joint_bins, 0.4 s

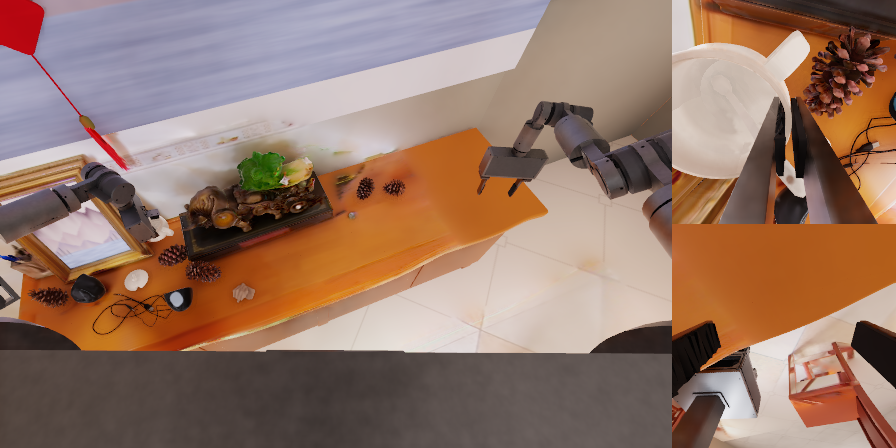R joints 166 -62 -132 6 41 78 -10, 705 -534 168, -13 1 -99, -7 -100 0, 96. L joints 55 43 -34 -66 -55 72 23, 562 593 121, -1 0 -100, -83 -55 0, 5. Torso joints 177. Base. Camera 64 0 1036, 51 0 -86, 0 -100 0

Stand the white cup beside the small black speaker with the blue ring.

128 128 128 128 128 128 128 255 128 111 115 72 117 167 99 0 128 128 128 128
